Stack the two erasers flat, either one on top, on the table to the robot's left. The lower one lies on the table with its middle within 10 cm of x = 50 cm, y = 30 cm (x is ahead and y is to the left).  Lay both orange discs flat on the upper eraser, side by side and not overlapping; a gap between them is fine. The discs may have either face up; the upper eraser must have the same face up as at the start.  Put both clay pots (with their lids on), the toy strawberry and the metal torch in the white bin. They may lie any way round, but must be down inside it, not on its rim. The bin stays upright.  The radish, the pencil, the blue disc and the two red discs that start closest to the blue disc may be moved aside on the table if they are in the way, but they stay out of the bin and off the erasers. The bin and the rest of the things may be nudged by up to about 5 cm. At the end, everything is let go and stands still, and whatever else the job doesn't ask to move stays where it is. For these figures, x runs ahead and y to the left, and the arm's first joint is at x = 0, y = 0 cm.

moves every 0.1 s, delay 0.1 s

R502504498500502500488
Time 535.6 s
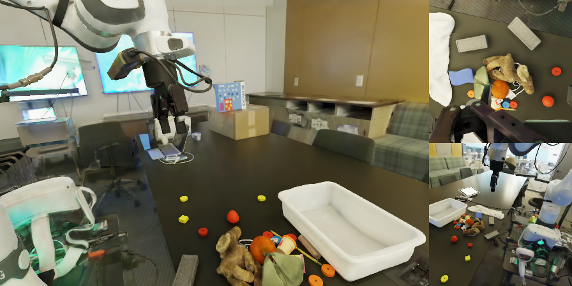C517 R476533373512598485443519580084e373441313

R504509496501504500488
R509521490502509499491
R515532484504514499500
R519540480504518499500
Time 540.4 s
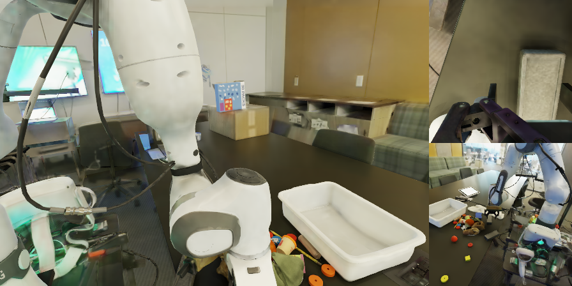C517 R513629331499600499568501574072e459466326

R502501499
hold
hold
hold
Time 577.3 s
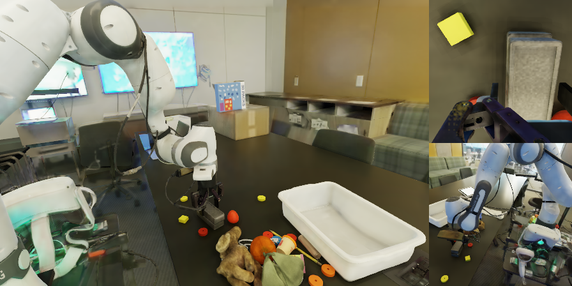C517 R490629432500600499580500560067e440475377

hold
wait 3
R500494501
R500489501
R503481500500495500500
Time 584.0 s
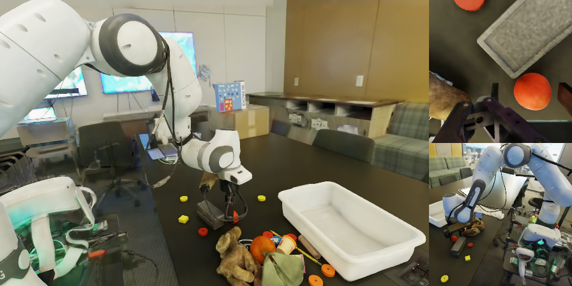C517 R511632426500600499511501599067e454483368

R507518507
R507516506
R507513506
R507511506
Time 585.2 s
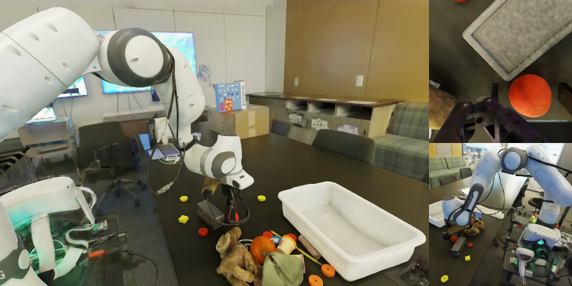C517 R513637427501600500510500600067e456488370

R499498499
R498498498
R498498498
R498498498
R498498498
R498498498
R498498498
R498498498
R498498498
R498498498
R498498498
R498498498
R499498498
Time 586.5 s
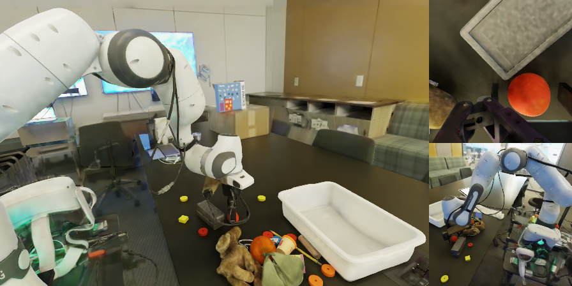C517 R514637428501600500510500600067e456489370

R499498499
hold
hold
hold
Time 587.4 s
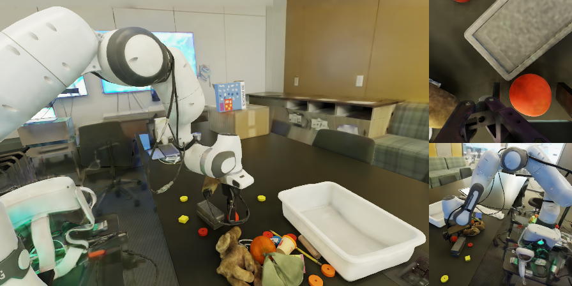C517 R513637427500600500510500600059e456488369

R501500501500500500460
R500500502500500500460
R500501501500500500460
R500501501500500500460
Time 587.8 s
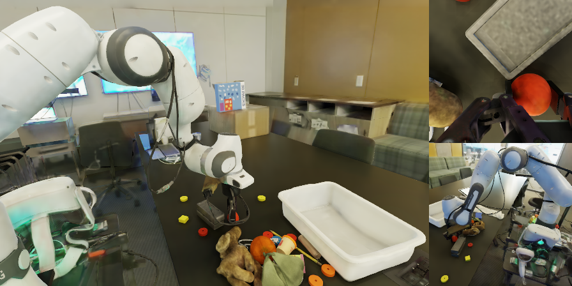C517 R513636427500600500510500600040e456488369

R500501501500500500460
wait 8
R503495501
R507490500
R518479499501498499490
R529468497501497498490
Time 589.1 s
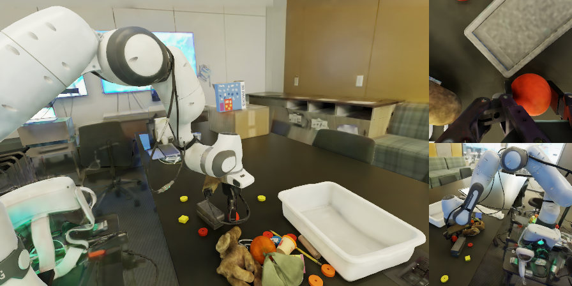C517 R514636427500600500510500600040e456487369

R544459494502494495490
R555454492503491493490
R561454491503489491490
R564456490502488491490
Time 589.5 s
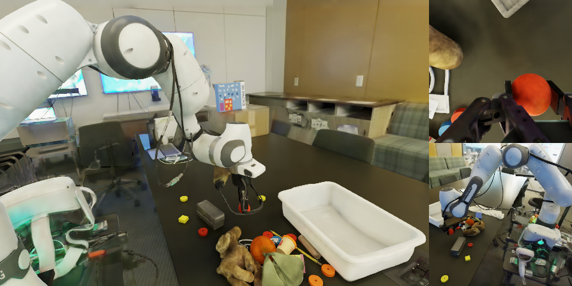C517 R525626427505600502505498600040e457484366

R564457491502487490490
R564458493502487490490
R563459494502486489490
R563461495502486489490
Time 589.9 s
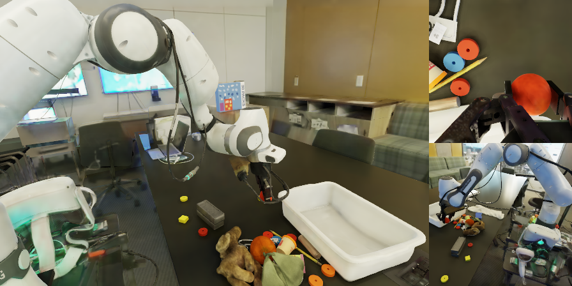C517 R547611424516598506491496599040e459482360

R559474496501487489490
R555487497501488490490
R542499500501490492490
R538518503501491492490
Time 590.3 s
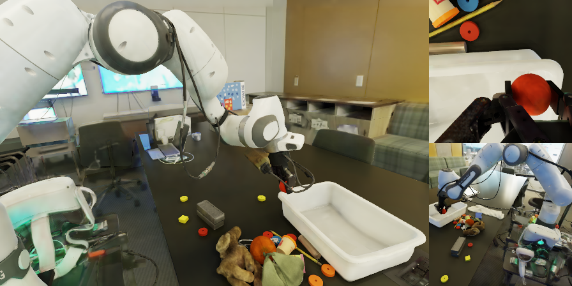C517 R564601420525596509478497598040e462483357

R537531505502491491490
R537537506502490490490
R538542505503491490490
R539544505502491490490
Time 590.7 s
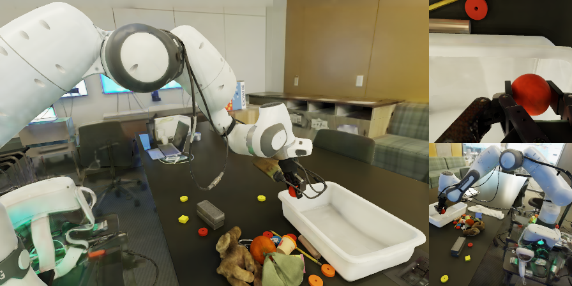C517 R572608420530595510470499595040e466492356

R538543505502492490490
R533534506502493491490
R530530507502494491490
R527525508502495492490
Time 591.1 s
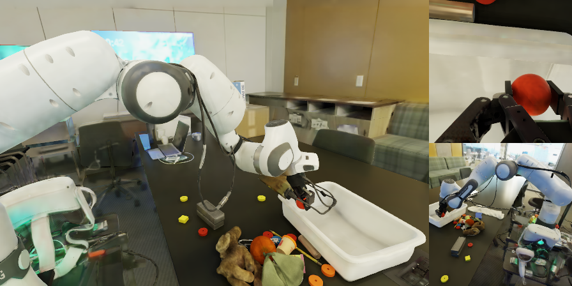C517 R579619419534593513464501593040e470505357

R524522508502496493490
R522519507502496493490
R519517506502497494490
R517514506502497494490
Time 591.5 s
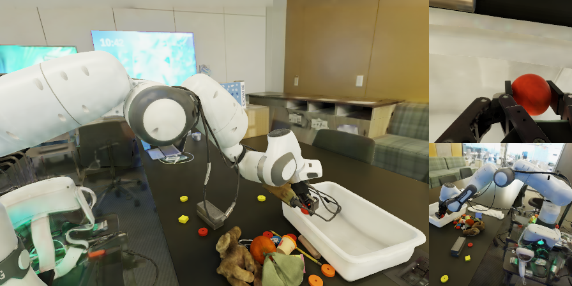C517 R583625420537592514462502592040e471514357

R515513506502497495490
R514512506502498496490
R512511506502498496490
R511512506501498497490
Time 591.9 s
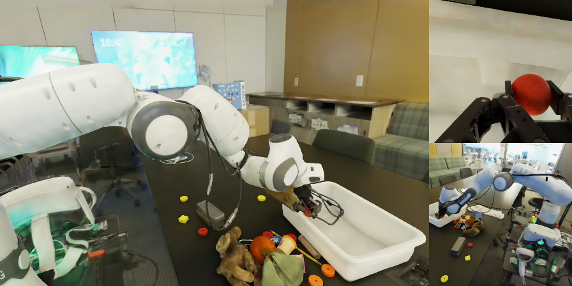C517 R586628420539591514461502592040e471520357

R508510506501498497490
R506507505
R504505505
R503503505
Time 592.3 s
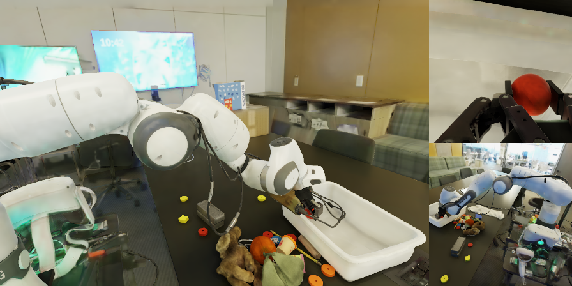C517 R588630420540590515460503592040e471525357

R503502505
R502503504
R501503504
R501503502
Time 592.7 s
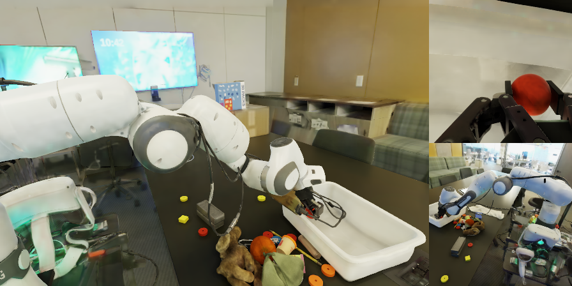C517 R588630421541590515460503591040e470526357

R501501502
hold
hold
hold
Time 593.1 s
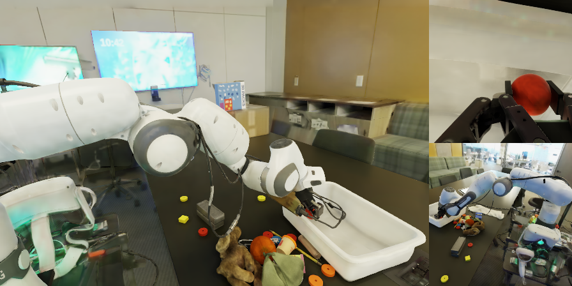C517 R589631421541590516459503591040e470527357

hold
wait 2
R499500500500500500519
R499500500500500500519
R499500500500500500519
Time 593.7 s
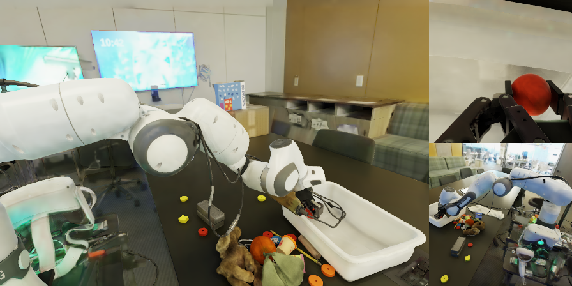C517 R589631421541590516459503591043e470527357

R500500500500500500513
hold
hold
hold
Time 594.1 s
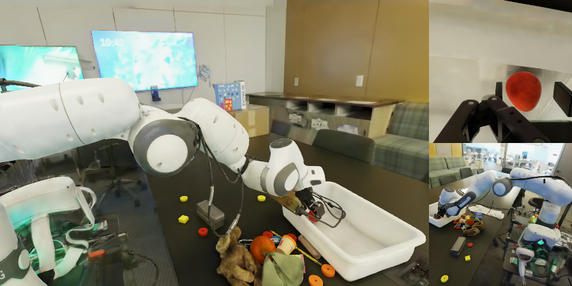C517 R589631422541590516459503591059e470527357

hold
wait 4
R497495498
R495490497
R489476492499499502500
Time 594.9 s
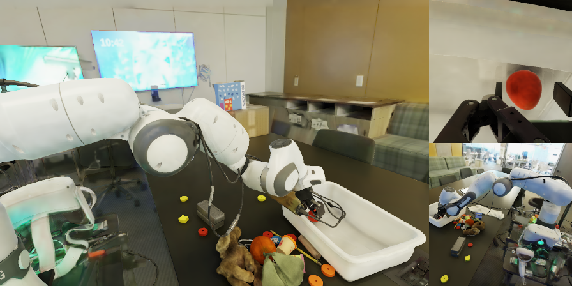C517 R589631422541590516459502591059e470526357

R483463486497498504500
R477447476494495508500
R471436469491492511500
R462439462489490514500
